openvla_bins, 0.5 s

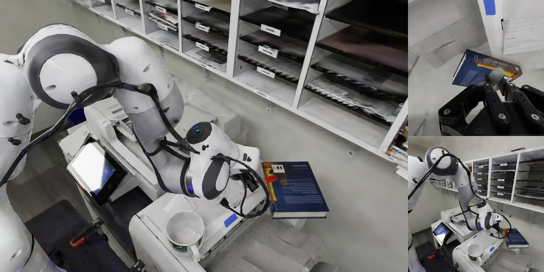R 159 152 928, 50 48 73, -42 -60 68, 20. Camera 864, 0 -76 -65

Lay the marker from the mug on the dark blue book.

175 126 159 134 137 118 0
